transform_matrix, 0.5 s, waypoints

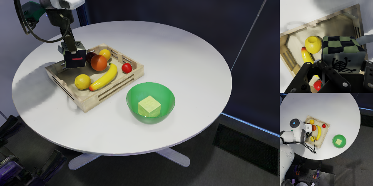R 575 71 120, 2 1 -100, 52 85 2, 73. Camera 246 -438 444, 60 38 -70, 54 -84 1
matrix: -0.851 0.525 0.024 0.575 0.525 0.851 0.006 0.071 -0.017 0.018 -1.000 0.120; gripper: 0.073

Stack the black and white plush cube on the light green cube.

matrix: -0.856 0.518 0.004 0.562 0.518 0.856 -0.004 -0.135 -0.005 -0.001 -1.000 0.178; gripper: 0.033
